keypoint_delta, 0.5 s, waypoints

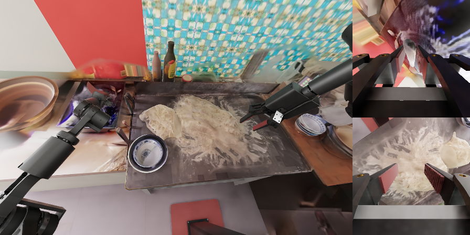R 360 441 291, -21 97 10, -89 -23 40, 59. L -360 613 539, -20 66 73, -43 61 -67, 24. Camera 691, 8 82 57, 99 -10 0

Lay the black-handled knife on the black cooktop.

R501500500502502498494499501 L509468485492511487507490511
